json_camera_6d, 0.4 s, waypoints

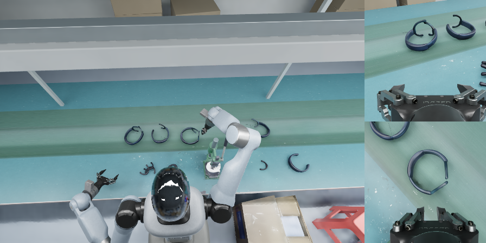R 162 88 1316, -15 45 88, 64 -63 44, 25. L -510 367 1253, 26 -32 91, 94 28 -17, 103. Camera 1360, 0 -55 -84
{"right": {"position": [0.162, 0.088, 1.316], "rotation": [-0.751, -0.632, 0.194, 0.642, -0.629, 0.437], "gripper": 0.025}, "left": {"position": [-0.510, 0.367, 1.253], "rotation": [0.206, -0.904, -0.374, 0.944, 0.284, -0.166], "gripper": 0.103}}

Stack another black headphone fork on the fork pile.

{"right": {"position": [0.322, 0.080, 1.318], "rotation": [-0.615, -0.740, 0.271, 0.779, -0.519, 0.352], "gripper": 0.026}, "left": {"position": [-0.510, 0.367, 1.253], "rotation": [0.206, -0.904, -0.374, 0.944, 0.284, -0.166], "gripper": 0.103}}
